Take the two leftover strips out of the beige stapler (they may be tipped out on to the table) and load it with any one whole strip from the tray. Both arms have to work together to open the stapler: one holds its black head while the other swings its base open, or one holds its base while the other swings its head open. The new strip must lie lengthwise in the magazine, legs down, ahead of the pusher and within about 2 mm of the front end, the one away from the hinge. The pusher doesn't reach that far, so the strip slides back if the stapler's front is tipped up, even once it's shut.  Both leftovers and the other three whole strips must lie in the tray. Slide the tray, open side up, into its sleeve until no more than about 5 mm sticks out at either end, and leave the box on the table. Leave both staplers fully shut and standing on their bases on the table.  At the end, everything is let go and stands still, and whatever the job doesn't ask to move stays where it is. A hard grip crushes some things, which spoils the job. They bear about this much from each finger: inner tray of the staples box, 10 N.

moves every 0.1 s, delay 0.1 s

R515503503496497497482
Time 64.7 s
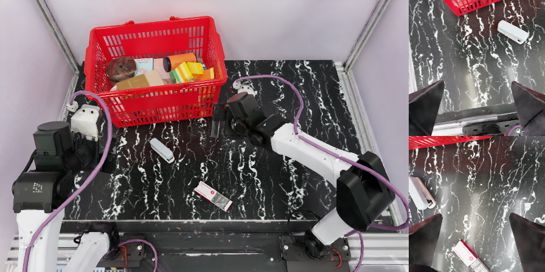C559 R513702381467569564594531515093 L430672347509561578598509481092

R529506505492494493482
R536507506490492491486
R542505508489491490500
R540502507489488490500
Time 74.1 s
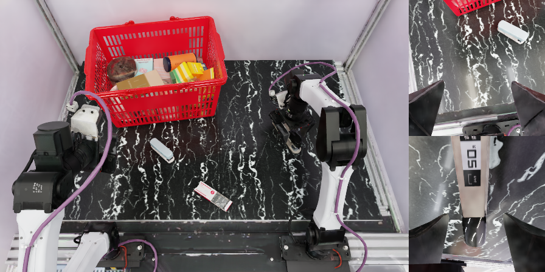C559 R576731390500600500591499542076 L430672347509562578598509481092

R499501498
hold
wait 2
R500500500500500500494
R500500500500500500494
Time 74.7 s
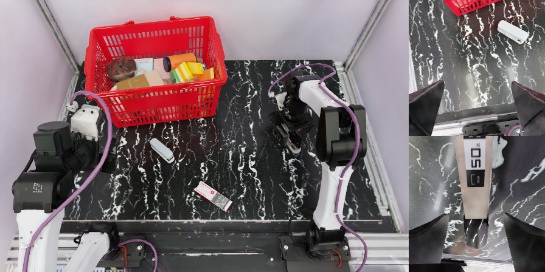C559 R576732389501600500591500542075 L430672347509562578598509481092

R500500500500500500488
R500500500500500500488
R500500500500500500488
R500500500500500500488
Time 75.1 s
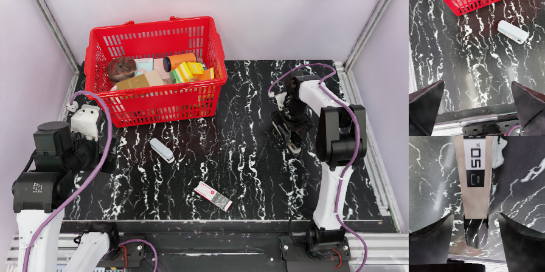C559 R576732389501600500591500542061 L430672347509562578598509481092

R500500500500500500488
R500500500500500500488
R500500500500500500488
R500500500500500500488
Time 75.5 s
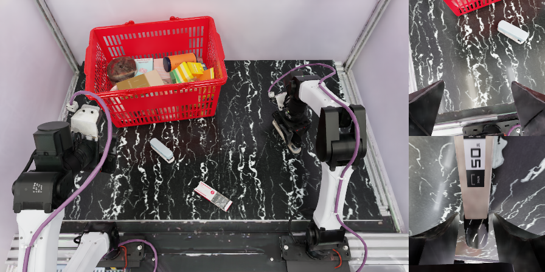C559 R576732389501600500591500542045 L430672347509562578598509481092

R500500500500500500488
R500500500500500500488
R500500500500500500488
R500500500500500500488
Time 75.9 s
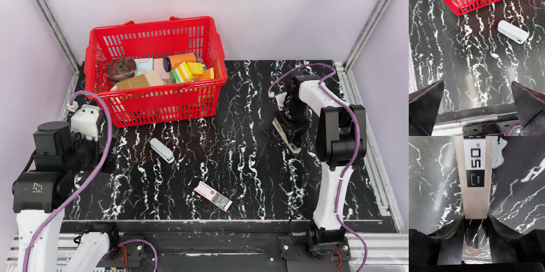C559 R576732389501600500591499542029 L430672347509562578598509481092

R500500500500500501488
R500500500500500501494
R500500500500500500494
R500500500500500500494
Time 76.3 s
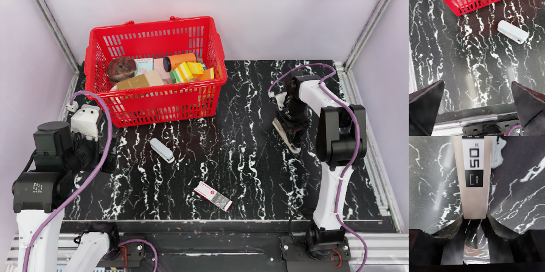C559 R576732389501600500591499542028 L430672347509562578598509481092

R500500500500500500504
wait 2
R497493498500503500500 L513507500501504499468
R495485497500505500500 L527514500502508497468
R492479496500508501500 L537520500503511496477
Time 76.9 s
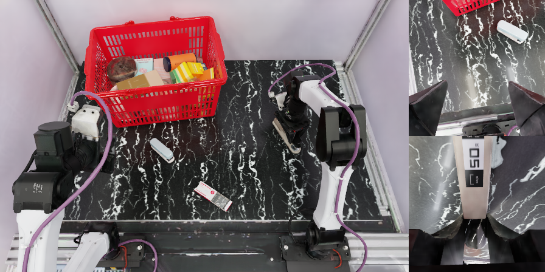C559 R576732389501600500591499541028 L432673347511562578597509478073

R487479495500512500500 L539520503505510495500
R483479494501516500500 L538517507507508494500
R481480495502519501500 L537514509508506493500
R480480495503520501500 L538513509508506493500
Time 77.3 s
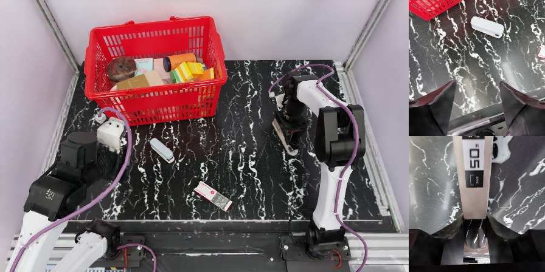C559 R573732387501600497595500532028 L444682345526561574592507462061

R480480495503522501500 L539512510508506492500
R480480494503522501500 L538512510508506492500
R479480492503522501500 L540512510508507491500
R480481491503522501500 L541511510509507491500
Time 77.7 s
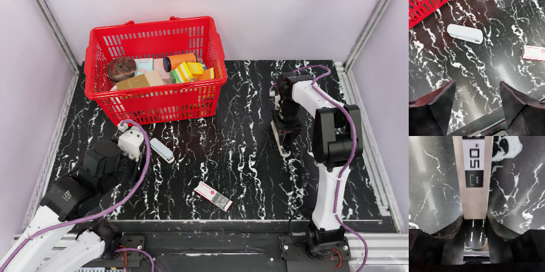C559 R568732386501600497599499514028 L456689345537558572587505451061

R480481492503522501500 L542510510509508491500
R480481493504522501500 L544510510508509491500
R480481494504522500500 L545511510507509490500
R480481494505522500500 L545511509507509490500
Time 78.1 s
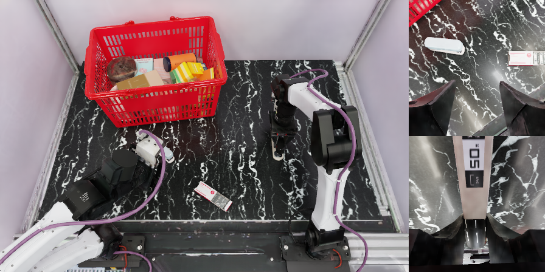C559 R562731383501600496600498495028 L467696345548553570581504441061

R480481495505522501500 L547512507507510490500
R480482496505523501500 L549510506508511489500
R481482498505522501500 L550508506508512489500
R480482499506523501500 L550508506508512489500
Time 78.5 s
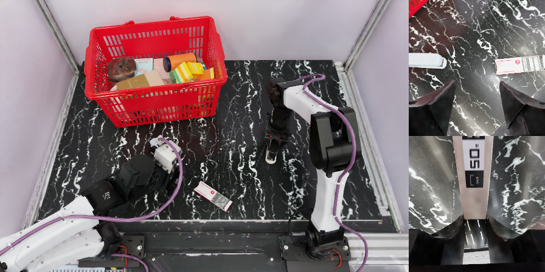C559 R557731379502600495597497476028 L479704346557550565574503433061

R479482498506523501500 L551507506508513488500
R480481497506522501500 L549504505508513488500
R479481497506523501500 L549506506508513488500
R478482498506524501500 L549504508508512488500
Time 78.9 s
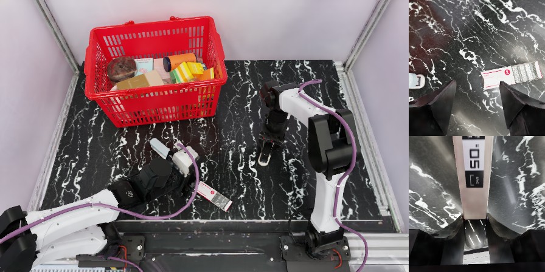C559 R552731377502600495591496458028 L491713348564548560568502426061

R480482499506522501500 L545501508508510489500
R479482499505523501500 L543504510507509490500
R478482499505525501500 L543504512507508490500
R482482499505522501500 L537500512507506490500
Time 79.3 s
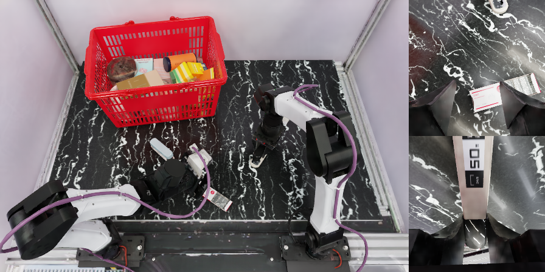C559 R546731375501600495581496441028 L501720350570545556562501422061

R481485498505522501500 L537498515506505491500
R482486498506521501500 L538490517507504489500
R483488499506521501500 L540488519507504489500
R487487501506515501500 L530488514506503491500
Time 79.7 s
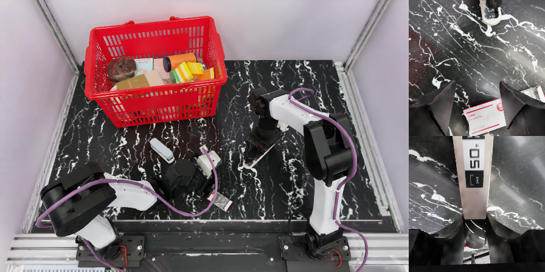C559 R541732372501600494568495427028 L508728353572544554560501420061

R492489505505511502500 L525489511505503492500
R495491506505507502500 L523488510505503492500
R497493506505504502500 L523490510505503493500
R498494505505503501500 L521493509504503494500
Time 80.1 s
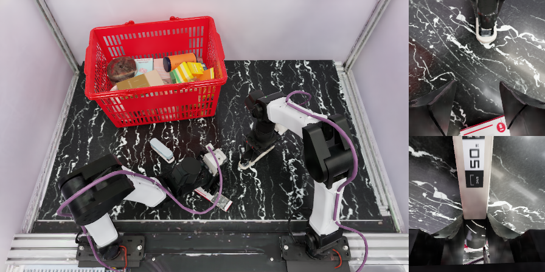C559 R538732372501600495561496421028 L513729356573541554560501420061

R498495504504502501500 L518492508504502495500
R498496504504502501500 L518491508504502494500
R498497504503502501500 L518491508504502495500
R499498503503502501500 L517492508504502495500
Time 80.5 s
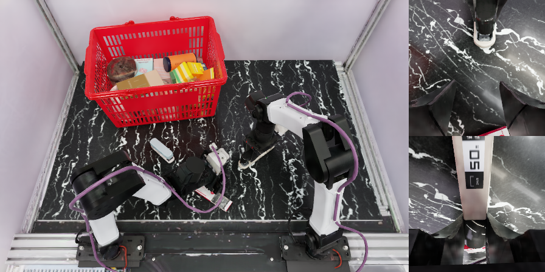C559 R538733372500600496560497420028 L515731358573541554559501420061

R499497503503501501500 L516491507503502495500
R499497502 L514489505504502495500
R499496502 L512488504503502495500
R499495502 L511488503503502495500
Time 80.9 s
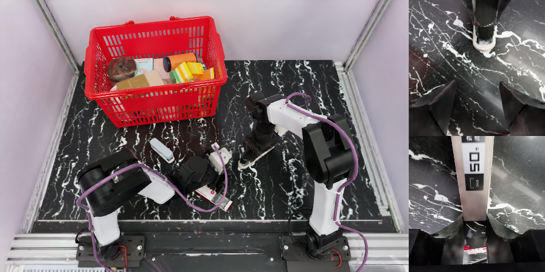C559 R538733372500600497559497419028 L517732359574540554559501419061

R499495502 L510489503503502496500
R499495502 L510489503503502496500
R499495502 L509490502503502496500
R499495502 L506493501502502497500
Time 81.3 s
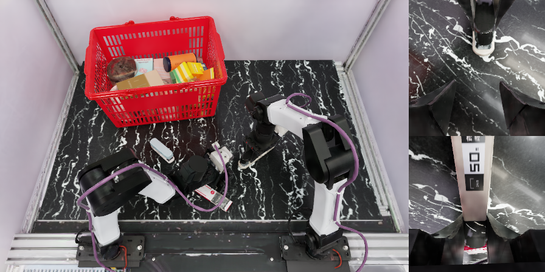C559 R538733372500600497559498419028 L518731360575538555559501419061

R499495503 L503497500
R499496502
R500496502
R500497502
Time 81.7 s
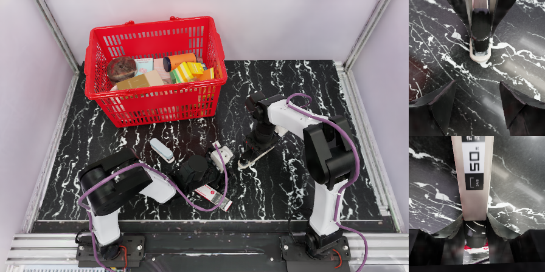C559 R538733372500600498559499419028 L520729360576535554558500418061

R500498502
R500498502
R500499502
R500499502
R500499502
R500499502
R500499502
R500499502
R500499502
R500499502
R500499502
R500499502
R500499502
R500499502
R500499502 L510504506
R500499502 L520507512
L527510517
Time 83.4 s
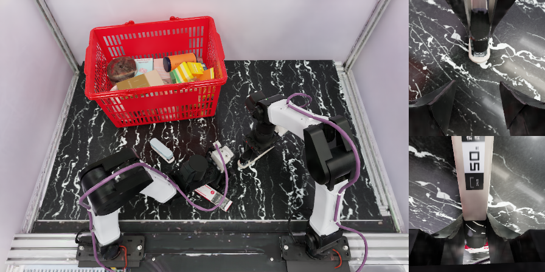C559 R538732372499600498559499419028 L521730361577535554557500418061

L525511516
L518509511
L514509509
L512508507
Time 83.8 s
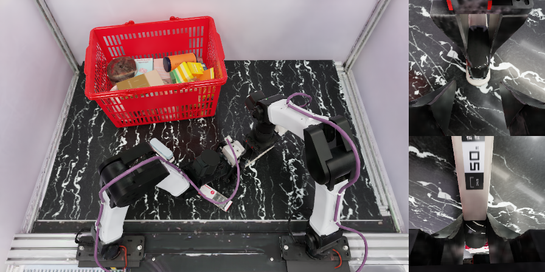C559 R538732373500600499559499419028 L529732366577534554557500418061

L510509506
L508509504
L504507502
L503507501
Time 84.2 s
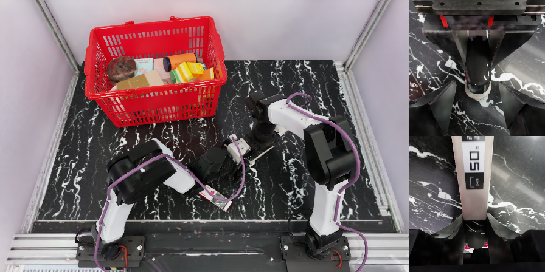C559 R538732373500600499559499419028 L533733369577534554557500418061

L503507502
L505508503
L505509503
L503508502
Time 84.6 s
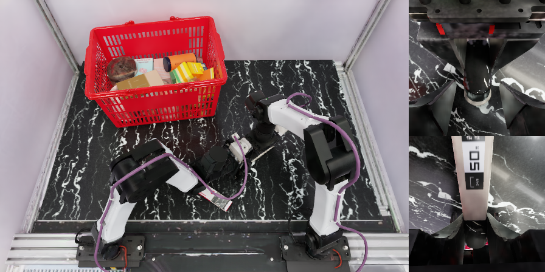C559 R538732373500600499559499419028 L535734370577534554557500418061

L501506500
L499504499
L499504498
L498504498
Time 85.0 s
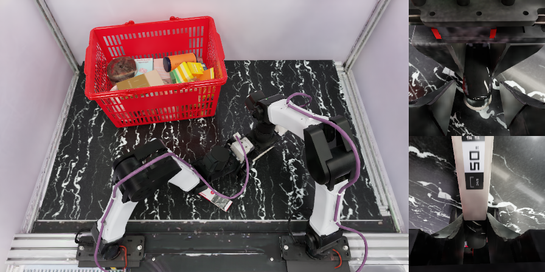C559 R538732373500600499559499419028 L536735371577534554557500418061

L498504499
L499503499
L499503499
L499502499
L499502499
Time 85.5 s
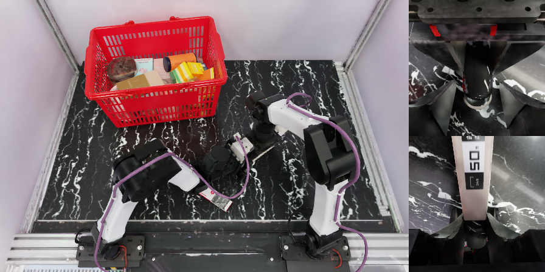C559 R538732373500600499559499419028 L536736370577535554557500418061

L499502499
L500502499
L500502499
L500502499
L500502499
L500501499
L499502499
L499501499
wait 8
L499502499500499500460
L499502499500499500460
L499501499500499500460
L499501500500499500465
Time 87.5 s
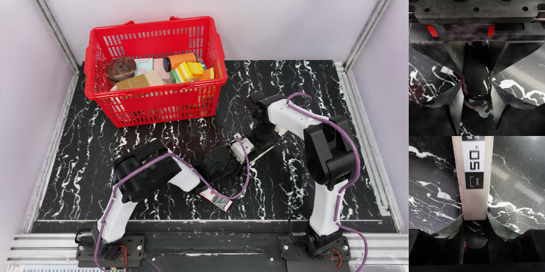C559 R538732372500600499559499419028 L536736370577535554557500418036

L499501500500499500465
L499501500500499500465
hold
hold
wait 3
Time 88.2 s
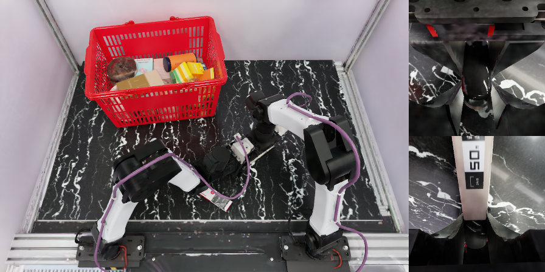C559 R538732372500600499559499419028 L536736370577535554558501418037

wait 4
R500498500
R500496500
R501491501499501501500
R501486501498501502500
R503478504498501504500
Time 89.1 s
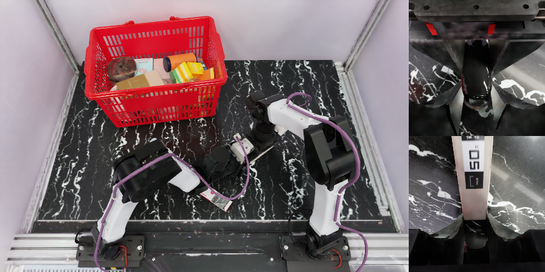C559 R537731372500600499559499420028 L536736370576535555558501419037

R505473504497500506500
R511466507495500507500 L500502499
R515462510495500508500 L499504498
R520462513495500508500 L499506498498502502490
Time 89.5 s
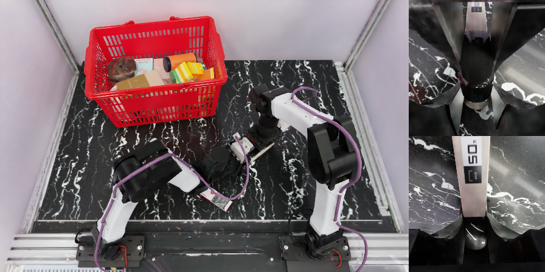C559 R538725374495600495559499419028 L536735371576533556559501419037

R524468514494500508500 L500504498
R527476516494500508500 L500503498
R528482518493500508500 L501502498
R530489519494499507500
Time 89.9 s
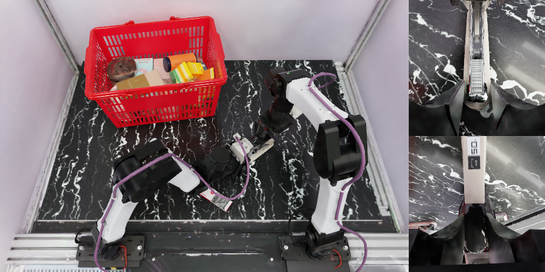C559 R545713378487599491559500419028 L535735371576534556559501419037

R532492521495499505500
R534498522496499503500
R536502523497499502500
R536509523
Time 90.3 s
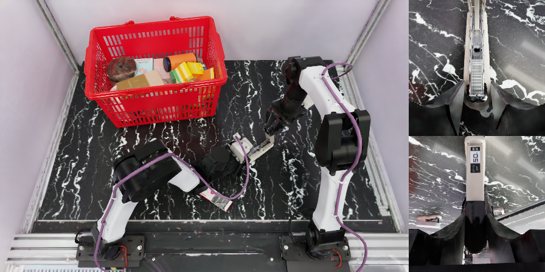C559 R553709385482598487558500419028 L535736370576535555559500419037

R537514523
R537521523
R536526522
R528523516
